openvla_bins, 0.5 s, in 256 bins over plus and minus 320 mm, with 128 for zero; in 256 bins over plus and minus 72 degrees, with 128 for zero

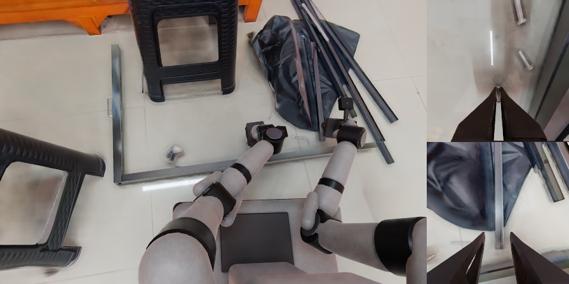R 442 -63 934, -1 -21 98, 100 6 3, 41. L 155 2 960, -4 29 96, 14 95 -28, 7. Camera 929, 5 -30 -95

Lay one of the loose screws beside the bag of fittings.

128 128 128 128 128 128 113 129 118 99 128 128 128 0
